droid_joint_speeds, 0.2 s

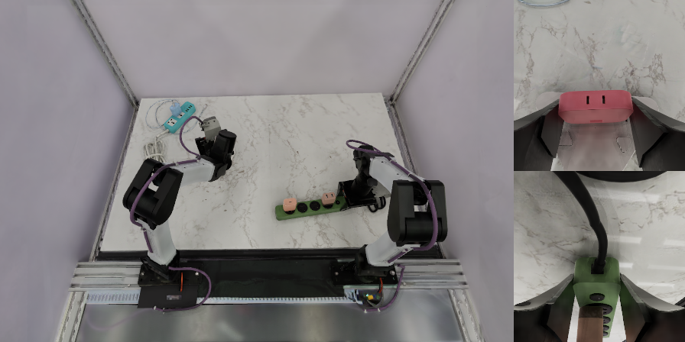R joints -2 91 51 -52 0 81, 237 -273 25, -3 1 -100, -99 -15 3, 45. L joints -28 106 57 12 -43 -27, 444 192 72, 82 34 -45, 38 -92 0, 65. Camera -172 1 949, 50 3 -86, 0 -100 -3

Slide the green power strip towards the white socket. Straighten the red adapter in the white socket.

[0.37, 0.25, 0.27, 0.00, 0.01, 0.21, 0.55, -0.11, 0.26, 0.50, -0.79, -0.42, -0.66, 0.39]
